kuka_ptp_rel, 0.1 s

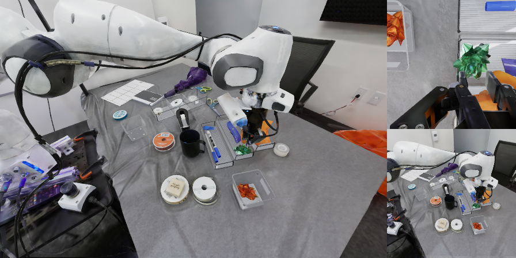R joints -33 69 -3 -38 3 109 -11, 668 -449 121, 1 0 -100, 42 91 0, 30. Camera 307 -658 536, 40 62 -67, 81 -58 -6

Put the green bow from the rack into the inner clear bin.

PTP_REL {A1 0.00, A2 0.69, A3 -0.06, A4 1.09, A5 0.05, A6 -0.26, A7 0.11}
GRIP(30.2)
